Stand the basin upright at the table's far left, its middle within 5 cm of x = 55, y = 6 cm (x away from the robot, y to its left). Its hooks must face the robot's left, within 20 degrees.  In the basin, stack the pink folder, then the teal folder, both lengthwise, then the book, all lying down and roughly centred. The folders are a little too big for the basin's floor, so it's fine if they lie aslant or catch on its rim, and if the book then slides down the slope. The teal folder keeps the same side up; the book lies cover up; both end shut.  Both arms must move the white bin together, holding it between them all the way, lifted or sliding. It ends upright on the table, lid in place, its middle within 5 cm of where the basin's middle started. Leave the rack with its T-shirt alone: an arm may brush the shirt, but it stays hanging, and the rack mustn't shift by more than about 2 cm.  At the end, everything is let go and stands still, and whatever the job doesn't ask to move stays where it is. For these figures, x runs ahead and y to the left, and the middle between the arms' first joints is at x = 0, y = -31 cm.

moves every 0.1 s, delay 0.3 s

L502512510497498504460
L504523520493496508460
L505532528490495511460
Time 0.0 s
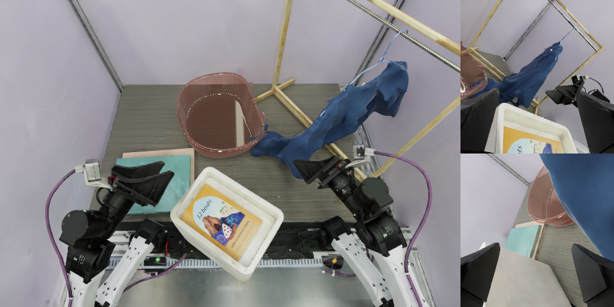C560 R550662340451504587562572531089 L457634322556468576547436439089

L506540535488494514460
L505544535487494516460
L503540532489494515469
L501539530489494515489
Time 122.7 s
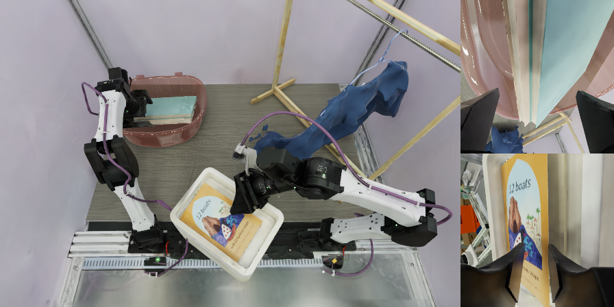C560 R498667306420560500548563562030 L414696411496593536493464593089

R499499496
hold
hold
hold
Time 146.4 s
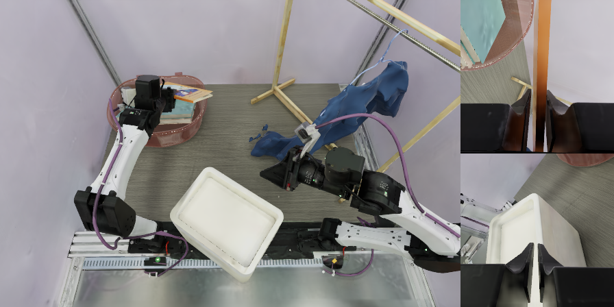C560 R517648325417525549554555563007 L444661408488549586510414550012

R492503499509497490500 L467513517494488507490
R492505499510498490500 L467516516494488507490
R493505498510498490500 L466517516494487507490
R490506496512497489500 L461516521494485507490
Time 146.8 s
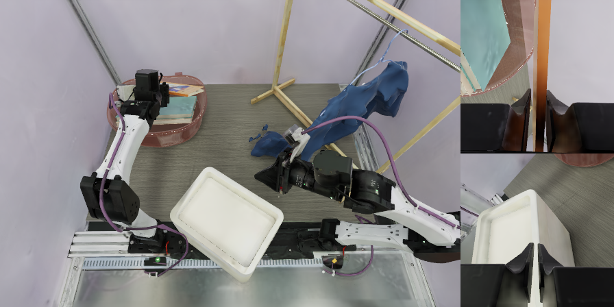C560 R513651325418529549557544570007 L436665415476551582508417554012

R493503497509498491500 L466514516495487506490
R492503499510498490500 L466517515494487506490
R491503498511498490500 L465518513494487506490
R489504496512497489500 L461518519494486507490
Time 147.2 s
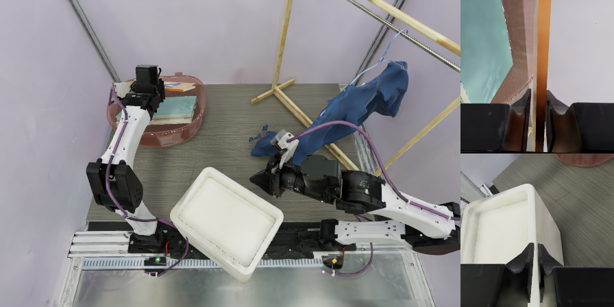C560 R510654324419533549558531575007 L428669423465553577505419558012

R493501496510498492500 L466517513494488506490
R492501497511498491500 L471525511493490506490
R491501496512498491500 L476529510493491505490
R489501495512498490500 L478528511494492505490
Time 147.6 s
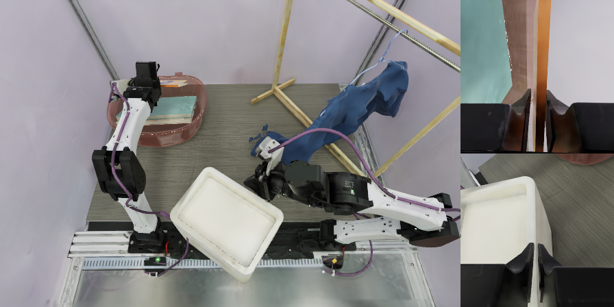C560 R506658323422538549558517579007 L420674430455553571502421561012

R492499496509499493500 L481534513493494504490
R497494500506500497500 L484537513493496503490
R501490501504501500500 L488533513495497503490
R502489500 L490531514495498502490
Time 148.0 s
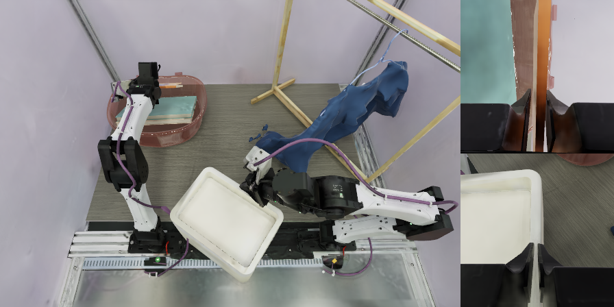C560 R504661322423540550557505582007 L415682434449555566500423564012

R501490499 L491528512496498502490
R501490498 L491524511496498502490
R500491498 L491517507497498502490
R501494499 L491514505497498502490
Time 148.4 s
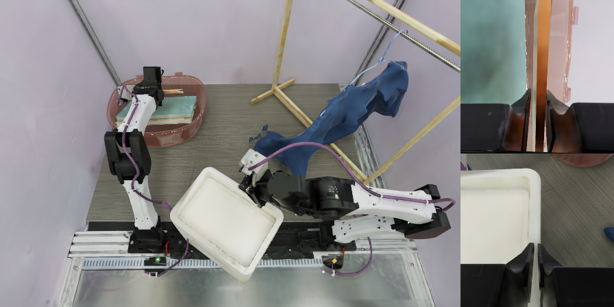C560 R503662322425541552557499582007 L413696440447560561499428569012

L491511504498498502490
R501502500 L491510504498498502490
R501503499 L491510503497498502490
R501503499 L491509501497498502490
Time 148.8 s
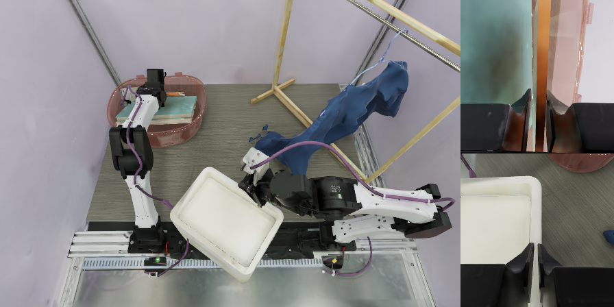C560 R502659322424539553557499582007 L413702442447561559499430571012

R501503499 L491508500497498503490
L491508499496499503490
L491508500497499503490
L491508500496499503490
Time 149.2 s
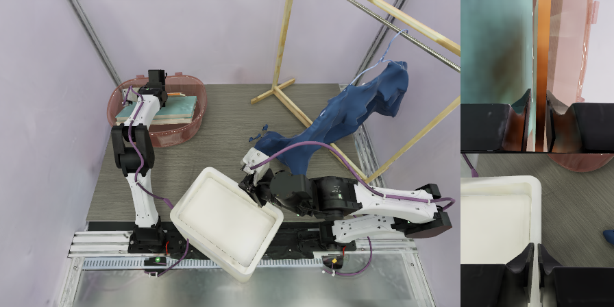C560 R503659322424539553557499582007 L413705445447561559498430571012

L491506498497498502490
L491503497497498502490
L491502496497498503490
L491501496497499503490
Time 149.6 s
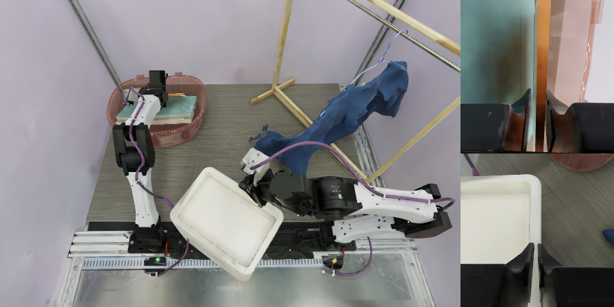C560 R503659322425539553557499582007 L413707446447562558498430572012

L491502495497499503490
L491502495497499502490
L493503495497499502490
L497503496497500502490
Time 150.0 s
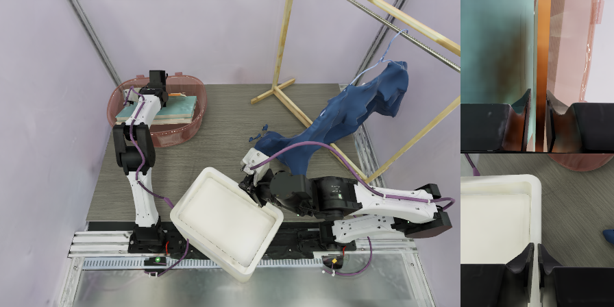C560 R503659322425539553557499582007 L413707446447562558498430572012

L500503497497500501490
L502502498
L502501499
L503501500
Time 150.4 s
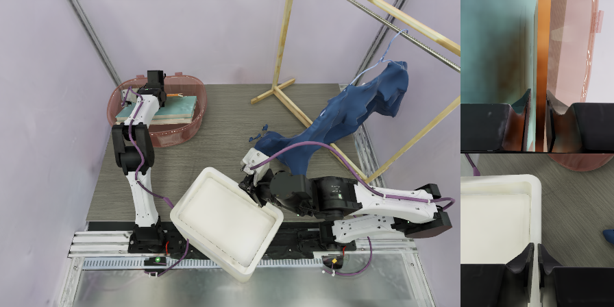C560 R503659322425539553557499582007 L410708445445562557498431572012

L502501500
hold
hold
hold
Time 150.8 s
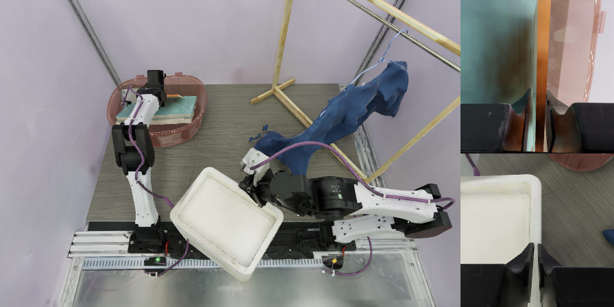C560 R503659322425539553557499582007 L410708445445562556498432574012

R500501500500500500540 L500498500501500500522
R500500500500500500540 L500496499501500500522
R499500500500500500532 L500491498501500500520
R499499500500500500505 L501486496502500500500
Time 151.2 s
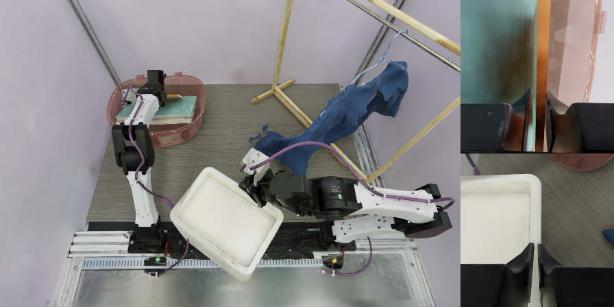C560 R503660322425539553557499582012 L410708445445562555498433574012

L501479494504501500500
L501472492505500500500
L501461488507500501500
L502451485509500501500
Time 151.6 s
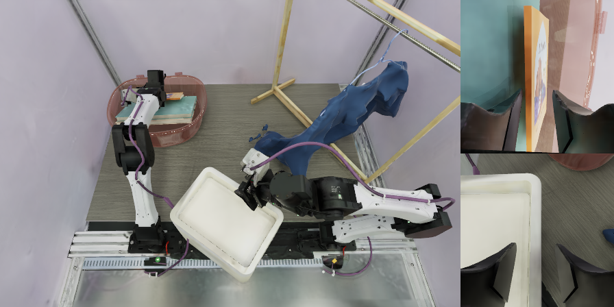C560 R503660322425539553557499582049 L410708445445562555498433574033

L502449483508504502500
L503452484507507502500
L505465486501514505500
L508478487496520506500
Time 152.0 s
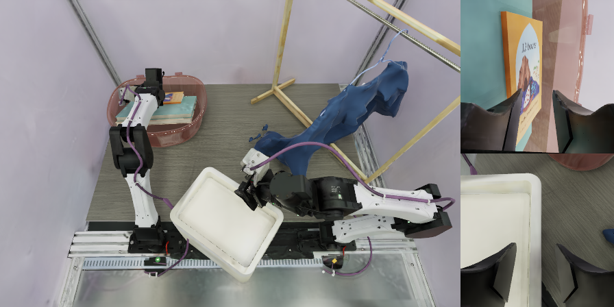C560 R503660322425539553557499582049 L410703443444561557498431572033

L512486489493526507500
L511490488492528508500
L510488487492529509500
L512485487494530510500
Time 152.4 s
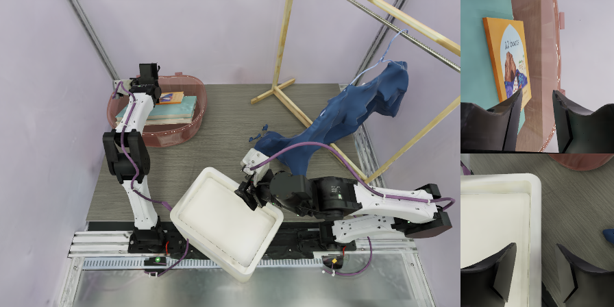C560 R503660322425539553557499582049 L411690440447555565509428569033

L513484486495531510500
L514485486495532510500
L513486486496532511500
L513487486496532511500
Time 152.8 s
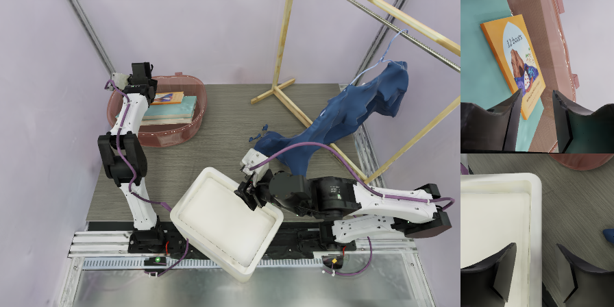C560 R503660322425540553557498582049 L412689438458558570531436571033

L513489484496532511500
L513489483497532511500
L513490481497532511500
L513492480497532511500
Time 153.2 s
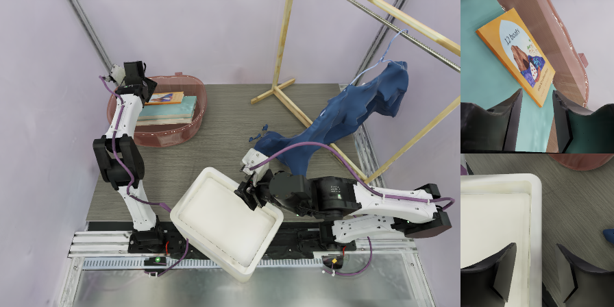C560 R503660322425540553557498582049 L412687436469558575552444565033

L514494479497532511500
L515497478496532511500
L515498476496532511500
L515498475497533510500
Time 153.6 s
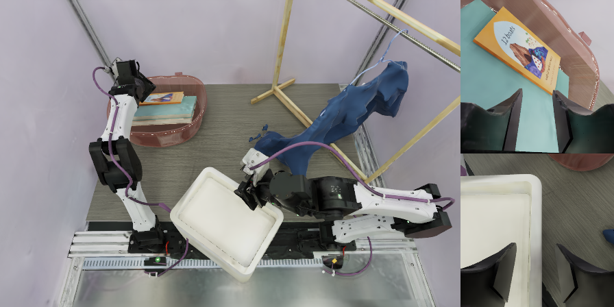C560 R503660322425539553557499582049 L413684434484558580575454548033

L515496474498533510500
L515495474499533510500
L516495473499533509500
L517496472499534509500
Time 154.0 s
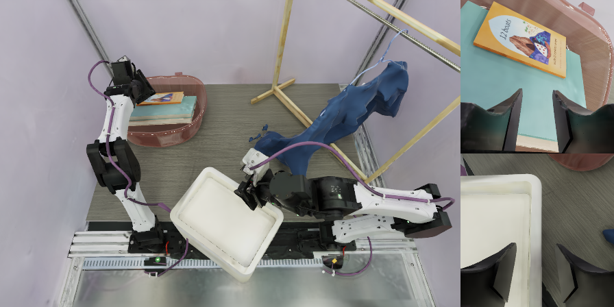C560 R503660322425539553557499582049 L415685430498561579589466529033

L517497471500534508500
L517496471501534508500
L517494470502534508500
L518494470502533508500
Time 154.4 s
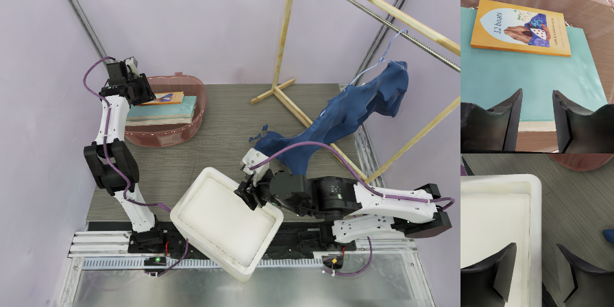C560 R503660322425539553557499582049 L416687425511565575597477505033

L518496469502533508500
L518498469502533507500
L517499468502534507500
L517499468502533506500
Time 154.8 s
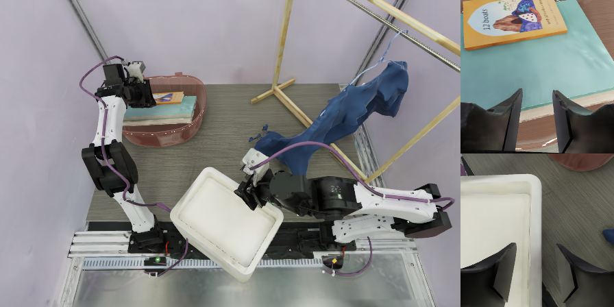C560 R503660322425539553557499582049 L417688419524567570597487479033

L517500468503533506500
L517500469503533506500
L517501469503533506500
L517503468503533506500
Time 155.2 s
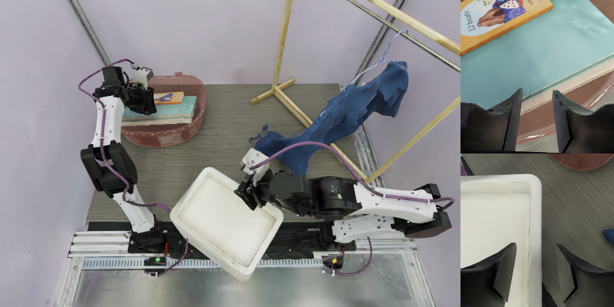C560 R503660322425539553557499582049 L419690414534571561589497454033

L516504469503533505500
L516505469502533504500
L515507469502533504500
L515509469501532503500
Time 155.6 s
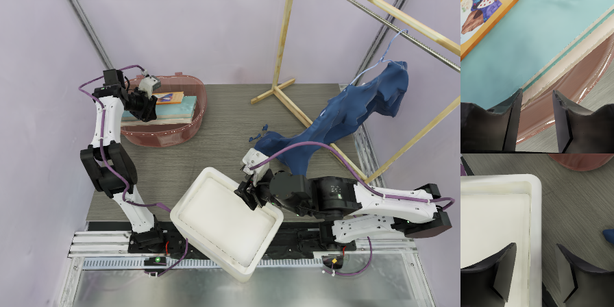C560 R503660322425539553557499582049 L420692408542575552573507432033

L515506475501524500500
L515507476500522499500
L515508477499521498500
L515510476498520497500
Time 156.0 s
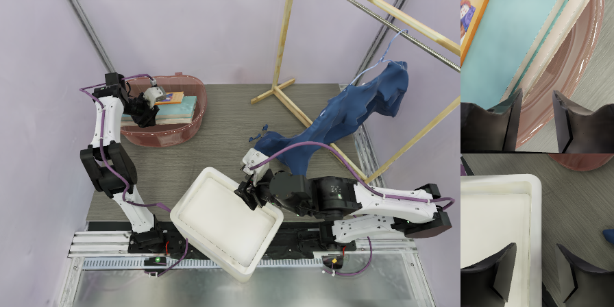C560 R503660322425539553557499582049 L420695403546579541550515415033

L515509478497516496500
L515509480496514495500
L515511480496514495500
L515512479495515495500
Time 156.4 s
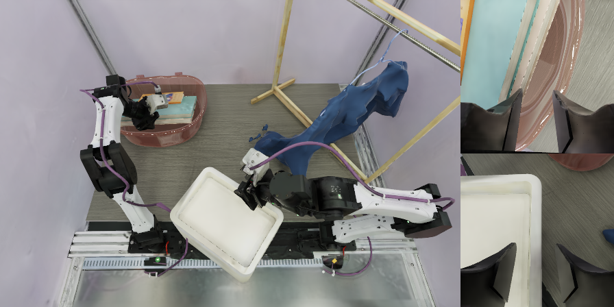C560 R503660322425539553557499582049 L421696400547581534533520408033

L515513479495515495500
L515513480495512494500
L514511483495509493500
L514510485494505493500
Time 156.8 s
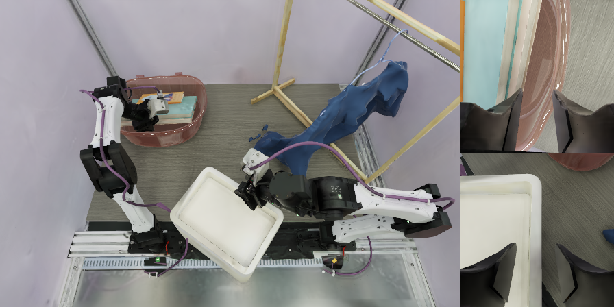C560 R503660322425539553557499582049 L421696398549582530521522405033

L514509485494503492500
L513509486493502492500
L513509486493502492500
L513508488494502492500
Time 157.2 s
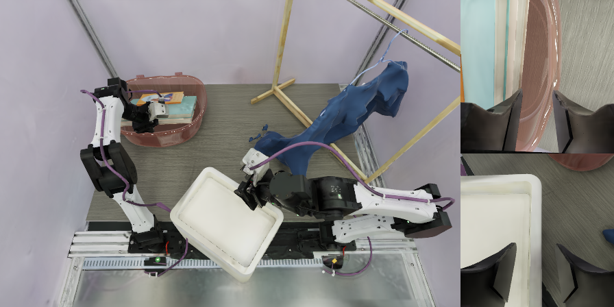C560 R503660322425539553557499582049 L421697397549583527514523404033

L511505492496501493500
L508502496498500495500
L504499499
hold
